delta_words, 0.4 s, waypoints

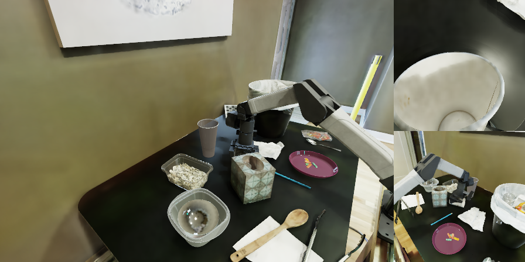R 176 507 643, -5 99 -14, 96 1 -29, 68. Camera 546, -1 46 89, 100 3 0

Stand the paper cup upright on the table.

R up 22 away 1 ccw 1 tipleft 1 close 2
